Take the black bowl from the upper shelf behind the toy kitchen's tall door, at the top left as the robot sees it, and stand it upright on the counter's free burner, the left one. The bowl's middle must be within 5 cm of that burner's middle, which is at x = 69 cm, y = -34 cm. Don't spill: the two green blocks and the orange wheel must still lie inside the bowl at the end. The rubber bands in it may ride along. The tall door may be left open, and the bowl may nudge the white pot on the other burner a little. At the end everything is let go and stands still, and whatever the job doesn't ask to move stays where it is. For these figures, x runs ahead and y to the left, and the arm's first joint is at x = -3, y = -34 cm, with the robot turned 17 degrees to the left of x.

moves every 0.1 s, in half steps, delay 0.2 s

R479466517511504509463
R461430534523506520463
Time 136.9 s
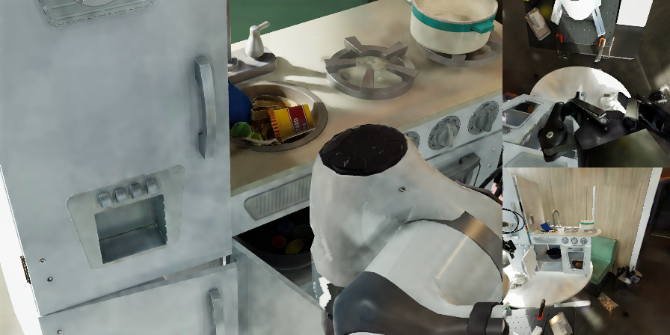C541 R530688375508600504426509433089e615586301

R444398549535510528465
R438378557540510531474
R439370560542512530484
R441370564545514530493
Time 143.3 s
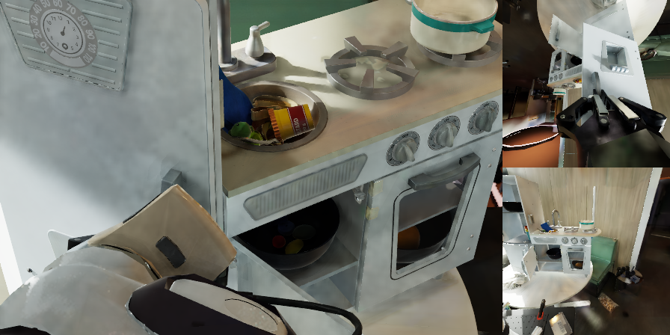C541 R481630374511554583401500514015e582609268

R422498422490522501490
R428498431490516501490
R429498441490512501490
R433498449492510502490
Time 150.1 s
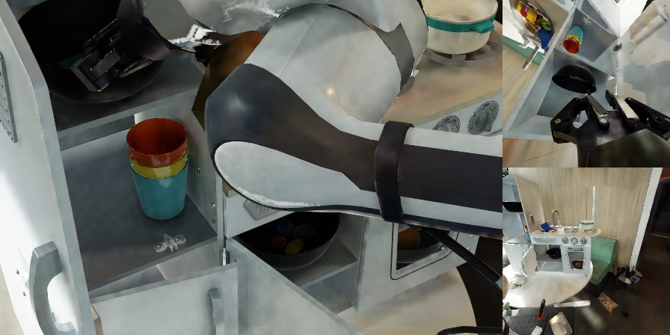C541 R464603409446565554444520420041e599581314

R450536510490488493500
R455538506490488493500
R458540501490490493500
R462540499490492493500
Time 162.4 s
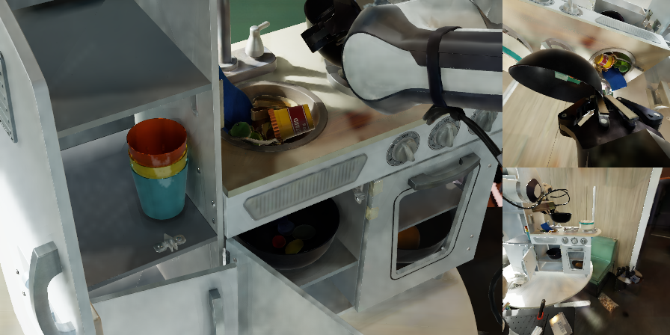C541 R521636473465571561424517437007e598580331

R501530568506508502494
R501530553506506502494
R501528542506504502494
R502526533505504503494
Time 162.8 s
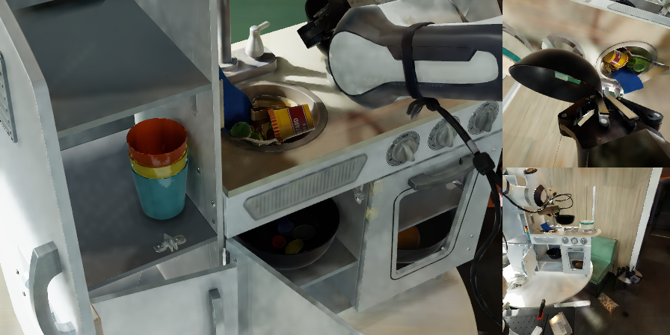C541 R522642482468571563421517441007e593581339

R503520528505502503494
R502516526505502503494
R502514526505502503494
R502514523505500503494
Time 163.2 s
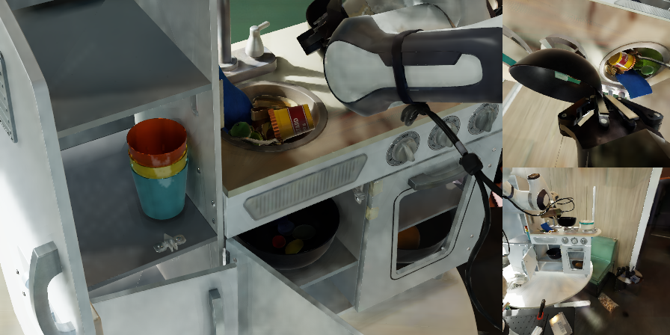C541 R522646485469571563421518442007e591582343

R502514523505500503494
R502510523506500502494
R501506520506500502494
R501502517506500502494
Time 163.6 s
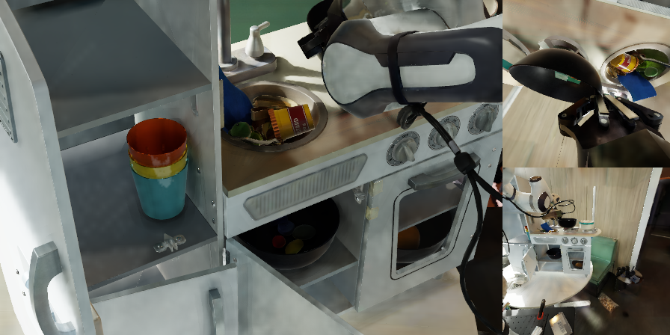C541 R523648487469571563420517442007e590582344

R500498514506500502494
R500498514506500502494
R501496513506500502494
R501498513506500502494
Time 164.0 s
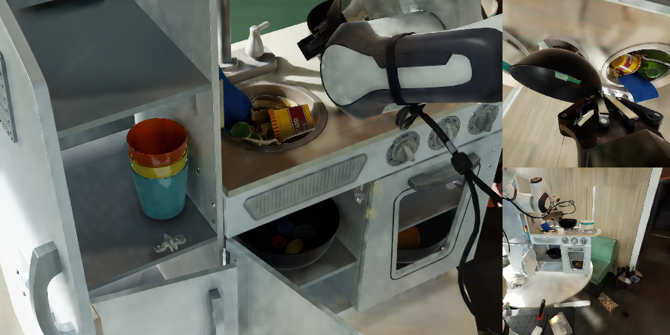C541 R523649488469571563420517442007e590582345

R501500510
R500502507
hold
hold
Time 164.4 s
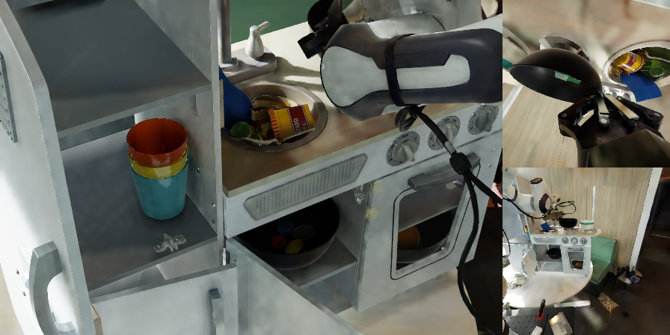C541 R523649489469570565420518443007e589583346

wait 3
R499504497
R499510497
R499514497
R499520497
R499524497
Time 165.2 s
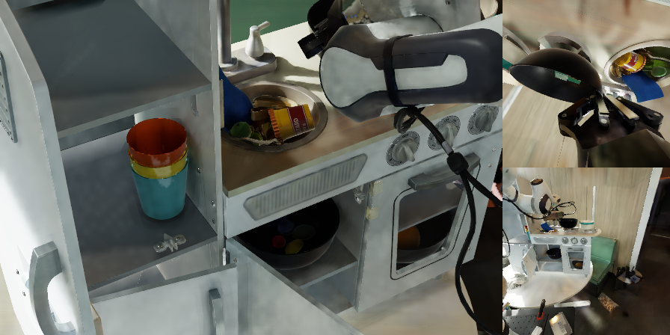C541 R523649490469569565420518443007e589583346

R499526494
R500524493
R501524491
R500524488
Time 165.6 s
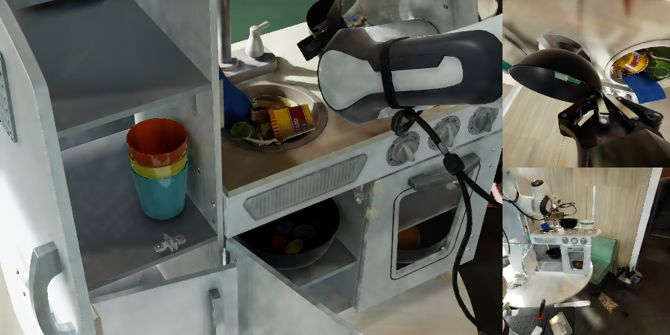C541 R523650490469568566420519443007e588583347

R500500500500500500494
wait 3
R500500500500500500534
R500500500500500500534
R500500500500500500532
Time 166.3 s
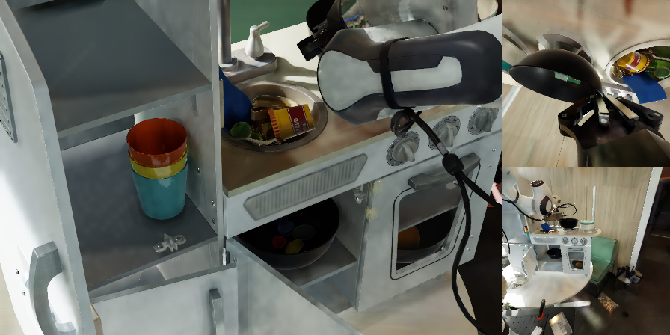C541 R522650491469568566420519443008e588583347

R501502498500500500523
R515474467498500499514
R529444438498500499505
R543416409
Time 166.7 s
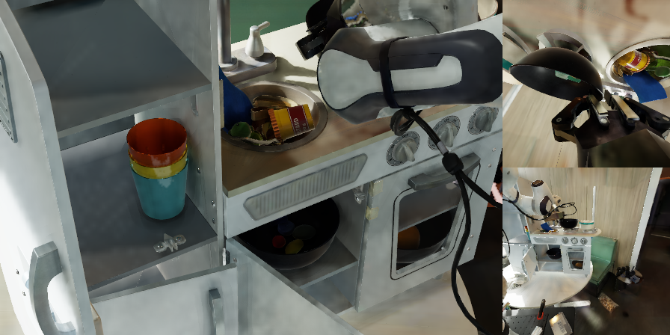C541 R522650491469568567420519443037e589583346

R557404382
R551434397
R540470421494502498500
R525504447494504498500
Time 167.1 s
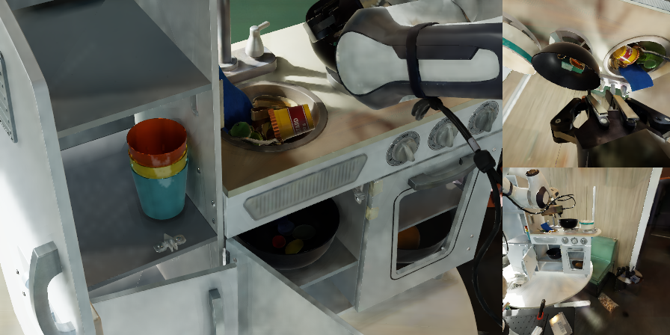C541 R525637484467566567421520442040e594581339

R516522468493504496500
R513526477493504496500
R510520481495504497500
R509512482
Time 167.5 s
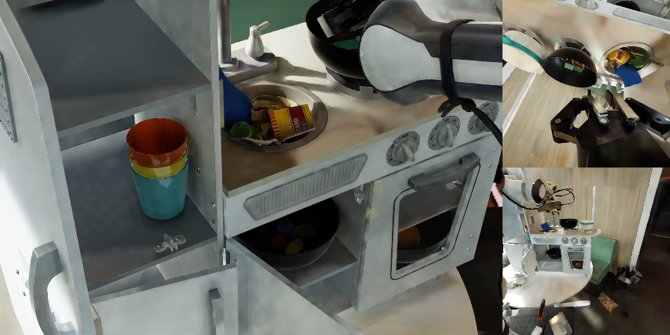C541 R528633478467566567421519442040e599580331

R507504486
R505498489
R504496493
R501496498
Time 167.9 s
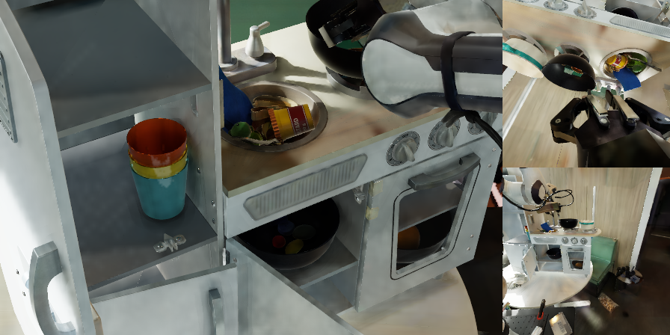C541 R529635476469568566420519443040e599580331

hold
hold
R498502503
R498502503
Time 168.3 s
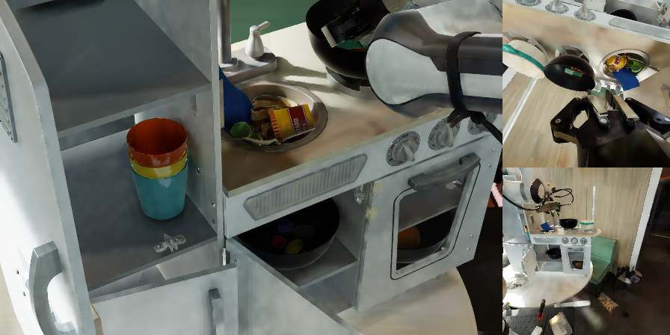C541 R530635475469568566420518443040e600580329

R498502503
R498502503
R498502503
R498502503
R498502503
R498502503
R498500503
hold
R498498503
R498498503
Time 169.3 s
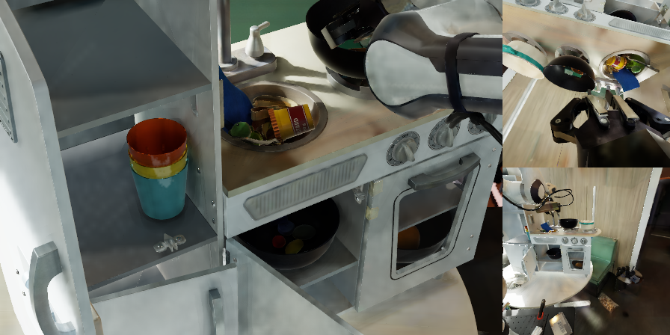C541 R530635475469568566420518443040e600580330

done
